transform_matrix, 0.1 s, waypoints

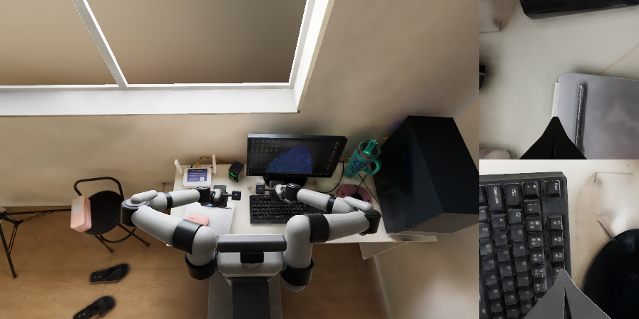R 349 -131 101, 21 25 -94, 98 -7 20, 0. L 326 96 102, 15 -33 -93, -98 8 -19, 0. Camera -145 36 1300, 51 -1 -86, -1 -100 0
right matrix: 0.021 0.978 0.209 0.349 0.965 -0.074 0.251 -0.131 0.261 0.197 -0.945 0.101; gripper: 0.000
left matrix: -0.140 -0.978 0.155 0.326 -0.941 0.082 -0.327 0.096 0.307 -0.192 -0.932 0.102; gripper: 0.000

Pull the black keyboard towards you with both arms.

right matrix: 0.002 0.978 0.210 0.355 0.973 -0.051 0.226 -0.171 0.231 0.204 -0.951 0.098
left matrix: -0.126 -0.979 0.161 0.337 -0.940 0.066 -0.334 0.063 0.316 -0.194 -0.929 0.096
